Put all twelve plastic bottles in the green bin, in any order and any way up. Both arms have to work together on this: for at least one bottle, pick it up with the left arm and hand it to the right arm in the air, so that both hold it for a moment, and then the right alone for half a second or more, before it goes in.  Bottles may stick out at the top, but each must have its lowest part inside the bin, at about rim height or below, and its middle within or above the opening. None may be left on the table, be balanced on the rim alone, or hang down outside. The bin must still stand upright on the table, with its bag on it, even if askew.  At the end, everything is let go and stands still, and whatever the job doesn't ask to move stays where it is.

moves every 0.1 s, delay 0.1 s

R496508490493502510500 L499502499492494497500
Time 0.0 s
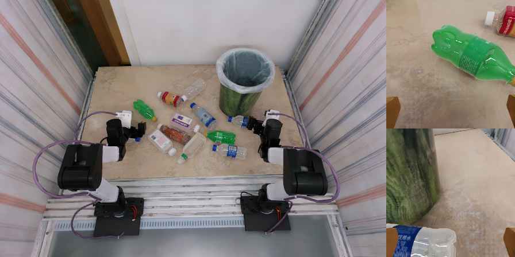C561 R582722382513540591598508483093 L425726382509547588599502489093

R491516480485504520500 L497505498484488494500
R488511470481510532500 L501498500477481491500
R485501466480514539500 L503487501475477489500
R483492465480519542500 L507488499470473489500
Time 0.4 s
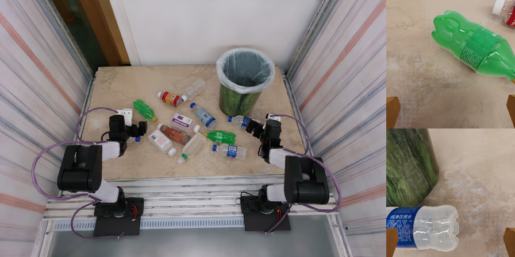C561 R581726376510553584594523475093 L426727383505559581600496497093

R482491462478522544500 L507497493465470490500
R482494459475524543500 L508498489463469492500
R481494457473526541500 L508499486462469494500
R480492458471527539500 L508495483462469496500
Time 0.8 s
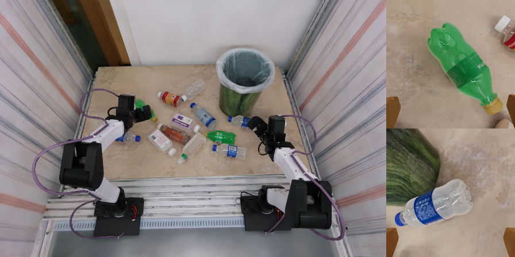C561 R577720367502568573572550451093 L432718390496577564597486522093

R480490458470528537500 L509488483464469498500
R481492457467529535500 L509486482466470499500
R481497455463530534500 L509487480466471501500
R480497455460530532500 L509493479468473501500
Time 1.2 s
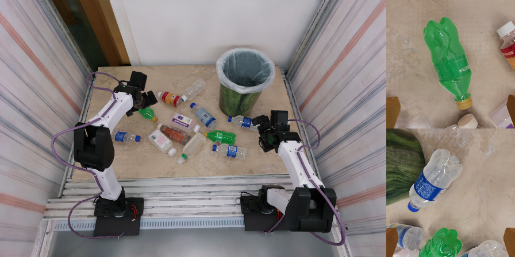C561 R573716359493583555537553424093 L438710396489591540587489549093

R480495455459529530500 L510496479470475501500
R479490458458528527500 L509508481475480500500
R477487460456526525500 L509516485480484499500
R476489465456524522500 L502525487486490499500
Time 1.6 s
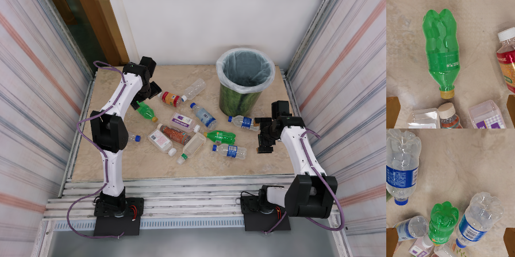C561 R568713352481594528502529404093 L443708400486597520574497567093

R476490468456522520500 L497528492492495500500
R476497475463517515500 L496520492495497500500
R476503481470513512500 L497513494496498500500
R482512482481507506500 L500503497
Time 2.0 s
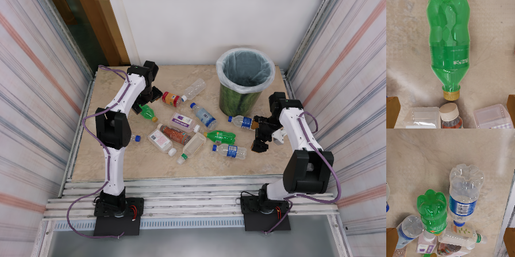C561 R563713350468595502481495402093 L443715398485598512571502570093

R488518483489503502500 L499501496
R492514485493501501500 L499501495
R495509488495501501500 L499501494
R497501492497501501500 L499501495
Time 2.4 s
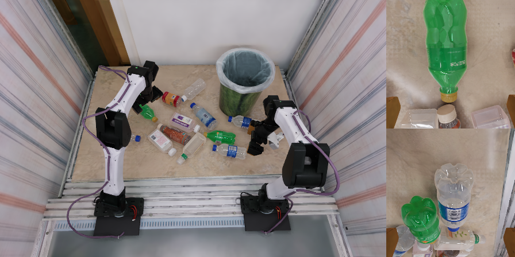C561 R560718348466594494478486403093 L443715399486598513571501570093

R497500491496501501500 L499501495
R497499489495501501500 L498501495
R497499488495501501500 L498501495
R497499489495500501500 L498501496
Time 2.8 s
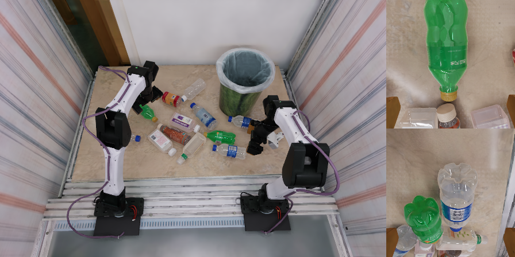C561 R560718348466594495478487403093 L443715399486598512571501571093

R498499489496500501500 L499501497
R498498491496500501500
R498498493497500501500
R499497495
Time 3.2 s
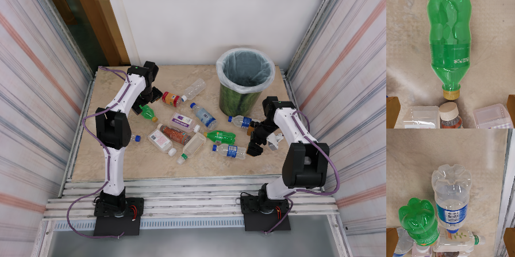C561 R559718346466594492478484404093 L443715398486598511570502571093

R499498498
hold
hold
hold
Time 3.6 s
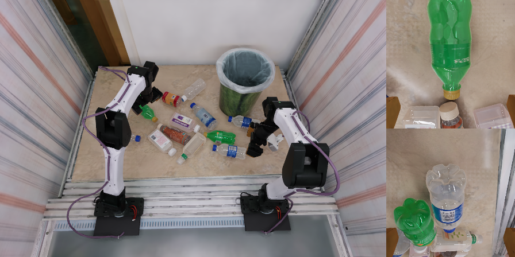C561 R559718345466593491478483404093 L443715398485598511570502571093

hold
R499506511511501497500 L497516511503500499500
R499513520521501495500 L494533521506499499500
R495526522526501493500 L491550523506500499500
R493536526529501491500 L490558524506501499500
R491545524519501492500 L493553521505503499500
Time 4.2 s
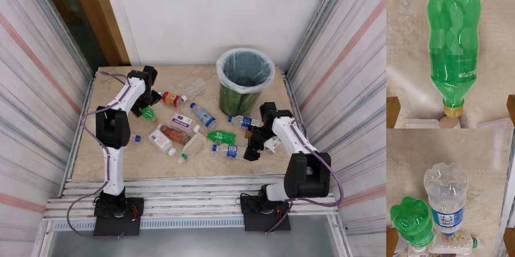C561 R556723343467594502479494402093 L441725399485598510569503573093

R491548523511502494500 L496544518504504499500
R493540526508503496500 L497533514503504499500
R494537523506503497500 L497528510502503500500
R496530517504502497500 L497520507501503500460
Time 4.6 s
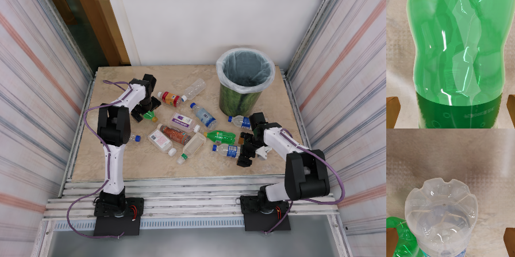C561 R552736343469595506480499402093 L438738401485598510569503572093

R496526512503501496500 L498515506501503500460
R499519511503501496460 L499509506501503500460
R502514510503501496460 L500507505501503500460
R504509512504501496460 L500507504501503500460
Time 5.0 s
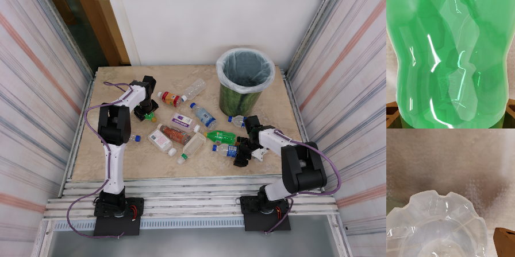C561 R550742343470595504480498402064 L438741401485598510569503572057

R505508511504501496460 L500507504501502500460
R505508511503501496460 L500507503501502500460
R505508510503501496460 L500507502
R505508509503501497460 L500507502
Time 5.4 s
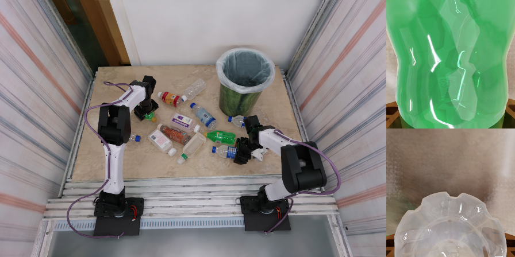C561 R550742344470595505480499402052 L438741402486598511570502571057

R505508508502501496490 L503482498499501498490
R505508507502501496490 L506457494499502497490
R508485501500499496490 L525442493504508487490
R510463496499497496490 L543431493511513478490
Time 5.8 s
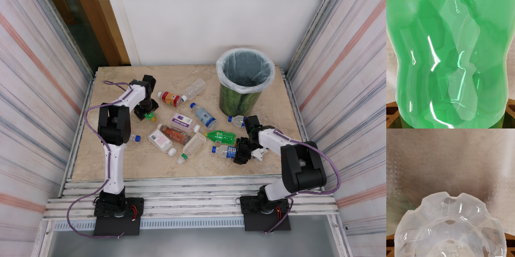C561 R549742344470595505480499402052 L439739402488599510572502570057

R513438489506491500490 L563419497525521468490
R513419481513485506490 L576409505538526461490
R518417470525479506490 L581406504544529458490
R518423462532475505490 L583405503545530457490
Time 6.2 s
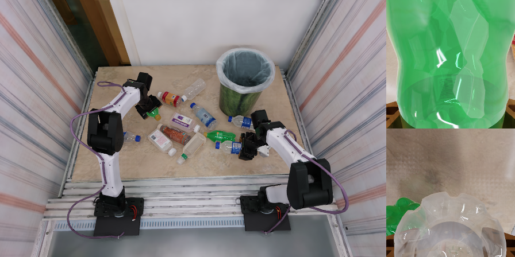C561 R554725343470594515486511402052 L450726397516595525578472556057

R515425475538475499490 L578406496544530458490
R513425492541476493490 L574403491544530458490
R509423526537478488490 L570400485544529458490
R509420553535481484490 L568396480543528457490
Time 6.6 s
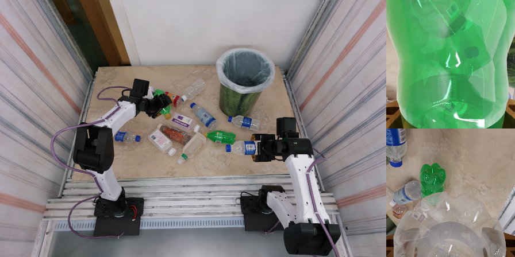C561 R561702337467584543503547412052 L467712393557571543569431523057

R506418570533483481490 L564395476542528458490
R507418579533485478490 L559396471542528459490
R505414578535484476490 L554407471538527463490
R505410574536484475490 L550418470535526466490
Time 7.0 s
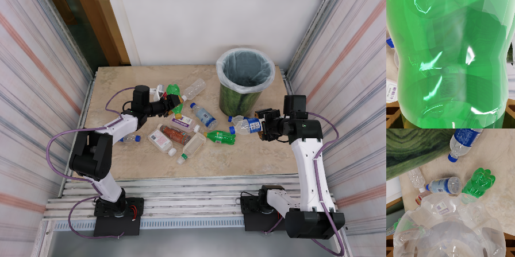C561 R562681355470576558525564428052 L483699388585533542541410487057

R504409569536484474490 L546424468533525468490
R503409567536483473490 L541433465531524470490
R502414569535483470490 L538429465530522471490
R502417570534484468490 L536422466532521471490
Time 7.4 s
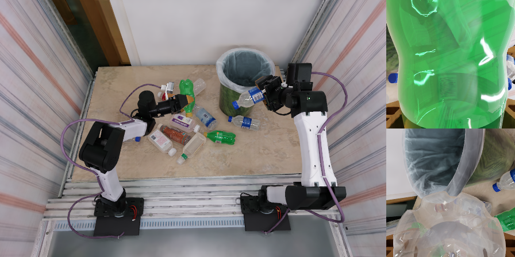C561 R562658376475564572550573453052 L496689383596499527510409461057

R501423572534484463490 L529439477522514478490
R502429573535484459490 L520460486512508485490
R502448568531484454490 L510474489505504491490
R503462565528485450490 L506477493504502493490
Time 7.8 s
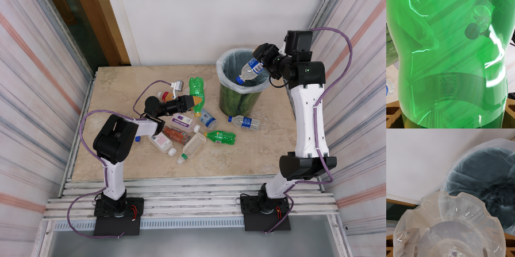C561 R561640398479552583577561482052 L505682380597481513490415448057

R500479557523486447490 L505474494504502494490
R498489552520487446490 L505473493505502494490
R496496544517487449490 L505474494505501495490
R494497541515488453490 L505474494505501495490
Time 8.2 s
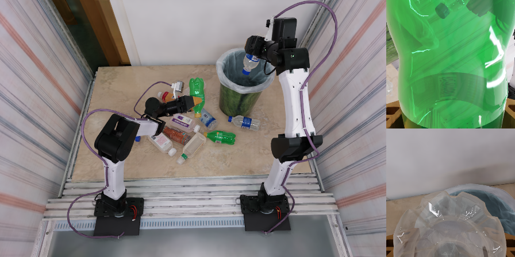C561 R558642414487550586598520503052 L505682379597480513489415449057

R492501531511489468490 L504477495505501496490
R489505522506490482490 L502480497504500496490
R493497515506494491490 L500486498503499497490
R497491512507496495490 L499490499
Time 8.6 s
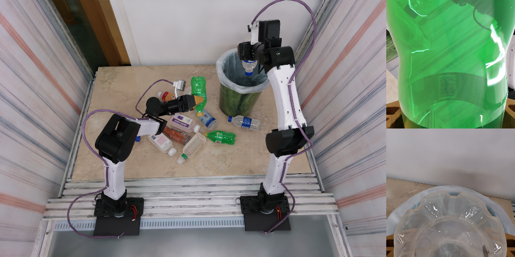C561 R554650420491554584598491516052 L507678378597477510485417447057

R498488511508498497490 L499492499
R499488511508498498490 L499493499
R499488511508498498490 L499494499
R498485511509499499490 L499495499
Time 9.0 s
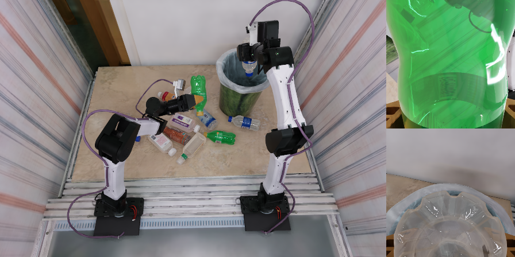C561 R554651421491555583598489518052 L507677378596475511485417446057

R498484510508499499490 L499497499
R499487508507499500490
R499490506505500500490
R500493504504500500490
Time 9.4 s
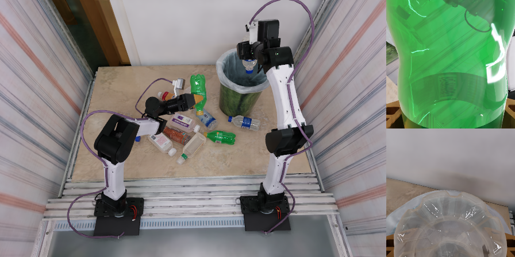C561 R554649422490550586597487519052 L506676378596475511485418445057

R500496502
hold
hold
hold
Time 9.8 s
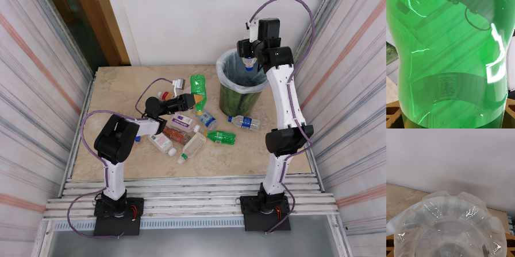C561 R554647423490548587597486518052 L506676378596475511485418445057

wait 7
R500525496490498501490
R500548493480497502490
R502574494471496503490
R502593495465495505490
R506598495464496504490
R509594492466497502490
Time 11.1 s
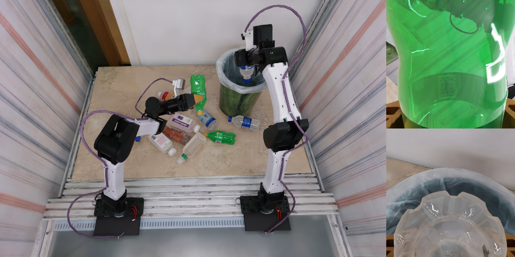C561 R554667424489567573597491523052 L506676378596475511485418445057

R511596490468498498490
R513601488470499494490
R514596499480500491490
R517591510488500488490
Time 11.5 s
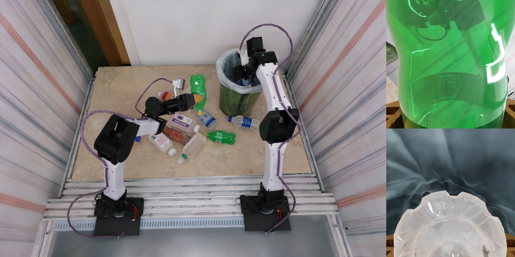C561 R556697425491586550596495526052 L506676378596475511485418445057

R514571513495500489490
R510553512499499491490
R507537503499499494490
R505529498497499495490
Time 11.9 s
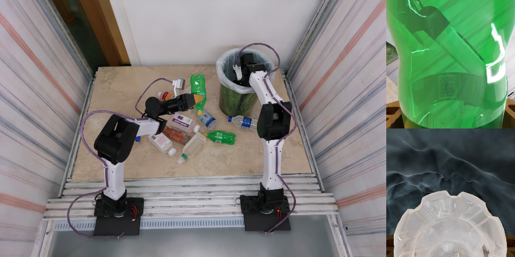C561 R560721426500591541596488527052 L506676378596475511485418445057

R504521496497499497520
R503515495496499497520
R503513494496500498517
R503510494496500499500
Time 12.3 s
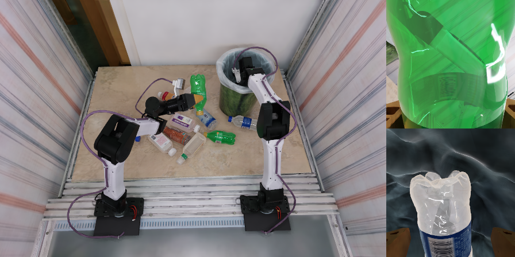C561 R560725427502591542595486528070 L506676378596475511485418445057

R502510494496500499500
R502510494496500499500
R499501497498500500500
R495492499500499502500
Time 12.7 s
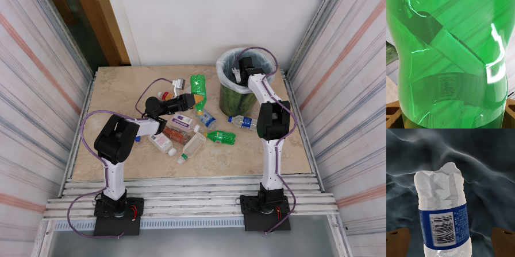C561 R560725427502591541595485528070 L506676378596475511485418445057

R495491499
R495491500
R496491499
R496491499
R496491500
R496491500
R496491500
R497493499
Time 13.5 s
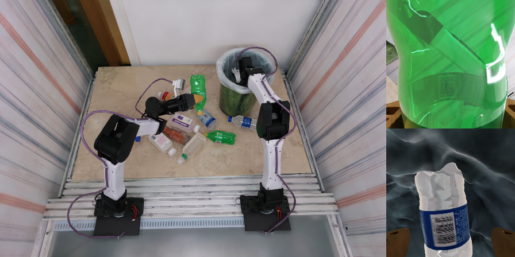C561 R560725427502591542595485528070 L506676378596475511485418445057

R498496498
R498497498
R499497499
R499496500
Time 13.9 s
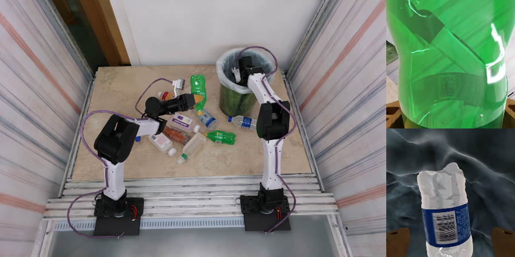C561 R560724426502591541595486528070 L506676378596475511485418445057

R499496501
R500496501
R500496501
R500497501
R500497501
R500497501
R500497501
R501498500
hold
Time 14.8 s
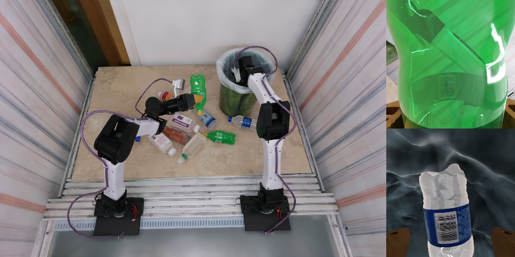C561 R559724426501591541595486529070 L506676378596475511485418445057

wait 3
R495479491497502504500
R490460482494504509500
R485430481498505517500
R482413480501505522500
R481406477505503528500
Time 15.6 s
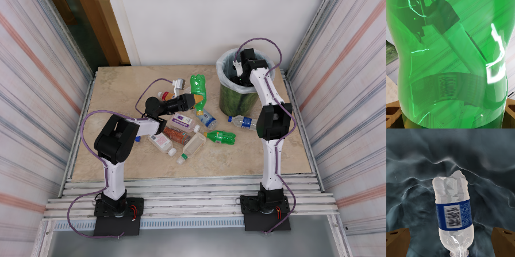C561 R556710425493590542596495527070 L506676378596475511485418445057

R479402477508501531500
R479409467506498532500
R477415461505495531500
R466434446499491527500
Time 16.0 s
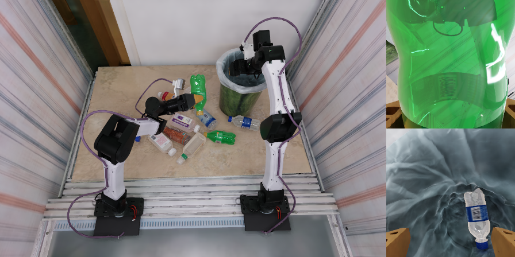C561 R551679420469579553594518528070 L506676378596475511485418445057

R457446435495488523500
R453453430493487521522
R450458428491486520522
R450466433490485522512
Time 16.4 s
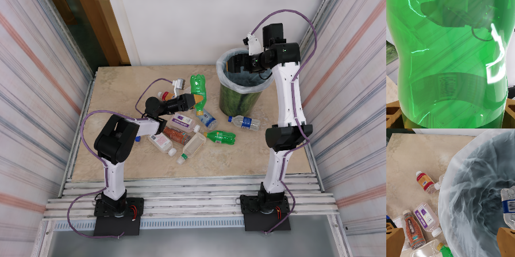C561 R541658402448569550585537537086 L506676378596475511485418445057

R453472439489485524500
R460482457494485525500
R464485475501485527500
R469499490503488524500
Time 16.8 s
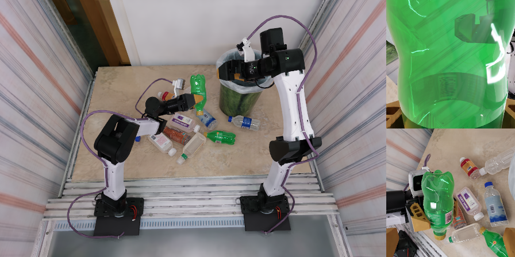C561 R528650383428560536569557544092 L506676378596475511485418445057

R472508497504490521500
R475520507502495511500
R479527514500499502500
R485516516
